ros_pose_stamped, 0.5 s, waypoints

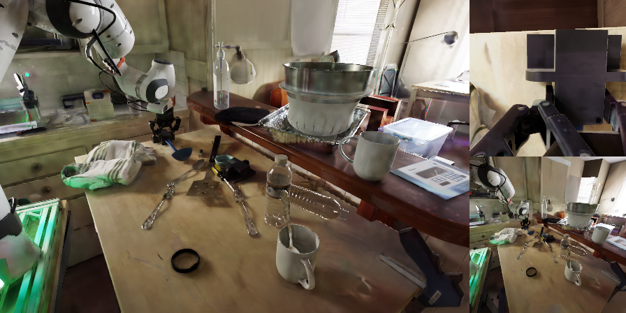R 478 491 30, -3 26 -97, 99 11 0, 46. Camera 303 -600 474, 39 80 -45, 90 -43 1
pose: {position: {x: 0.4778, y: 0.4906, z: 0.0301}, orientation: {x: -0.662, y: -0.738, z: -0.086, w: 0.098}}
gripper: {position: 0.0459}

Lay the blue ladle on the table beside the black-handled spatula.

pose: {position: {x: 0.4807, y: 0.4933, z: 0.0296}, orientation: {x: -0.659, y: -0.741, z: -0.088, w: 0.098}}
gripper: {position: 0.0062}
